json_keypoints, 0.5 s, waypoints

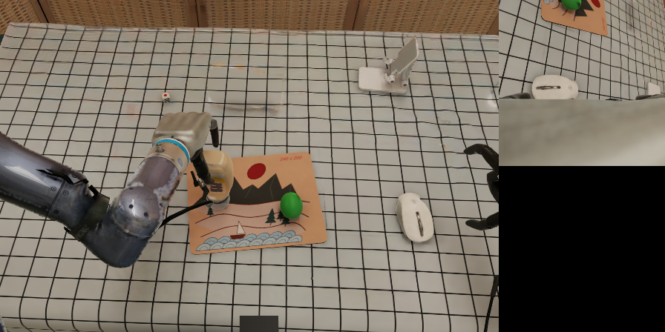R 360 -338 168, 35 60 -72, 88 6 48, 104, tips -21 72 137, -29 161 139, -36 80 97, -44 81 71, -62 81 66. L 406 90 149, -2 -41 -91, 100 -5 0, 71, tips 3 83 133, 18 141 147, 22 76 85, 36 80 71, 53 80 66. Camera -23 2 845, 52 3 -85, 4 -100 -1
{"right": {"points": [317.3, -410.4, 253.6, 305.2, -341.4, 138.1, 413.9, -334.6, 197.3], "thumb": [-21.1, 71.6, 137.1], "index": [-29.1, 161.5, 138.8], "middle": [-36.0, 79.8, 97.0], "ring": [-43.9, 81.4, 71.4], "little": [-62.0, 81.2, 66.1]}, "left": {"points": [408.4, 138.9, 258.5, 451.1, 88.2, 148.8, 360.7, 92.3, 149.0], "thumb": [3.0, 83.2, 133.2], "index": [18.2, 140.9, 147.5], "middle": [22.1, 76.2, 84.8], "ring": [35.7, 79.5, 70.6], "little": [53.4, 79.7, 65.8]}}

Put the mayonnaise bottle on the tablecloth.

{"left": {"points": [408.7, 137.8, 255.7, 416.3, 88.7, 146.0, 396.3, 89.6, 146.1], "thumb": [0.7, 94.6, 121.1], "index": [18.8, 124.6, 145.9]}}
